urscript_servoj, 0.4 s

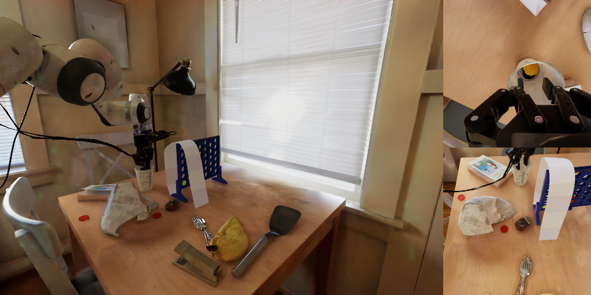R joints 16 55 28 -71 -28 120 -72, 616 434 102, 1 0 -100, -87 -50 -1, 38. Camera 174 -503 434, 70 68 -23, 70 -71 0
servoj([0.2834, 0.9514, 0.4958, -1.2442, -0.4818, 2.0977, -1.2505])
rq_move(144)

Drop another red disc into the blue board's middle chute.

servoj([0.1047, 0.7523, 0.6123, -1.4111, -0.3473, 2.0527, -1.3628])
rq_move(102)
